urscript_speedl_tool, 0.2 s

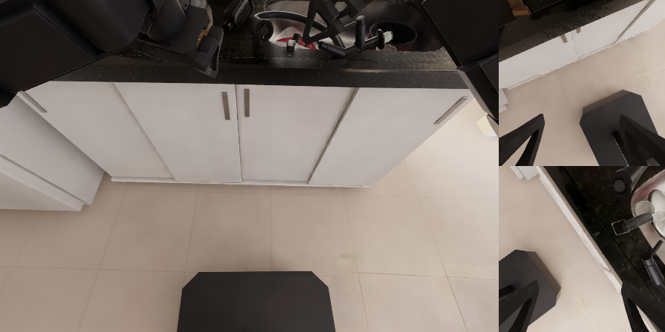R 133 229 437, -38 88 29, 60 -1 80, 84. L -97 241 342, 15 93 34, 91 0 -41, 81. Base. Camera 546, 0 86 50, 100 0 0

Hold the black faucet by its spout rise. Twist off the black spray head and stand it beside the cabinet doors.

speedl(in_tool([0.000, 0.000, 0.000, 0.00, 0.00, 0.00]), a=5) # right
rq_move(41) # right
speedl(in_tool([0.000, 0.000, 0.000, 0.00, 0.00, 0.00]), a=5) # left
rq_move(50) # left
set_base([0.048, -0.016, 0.00])
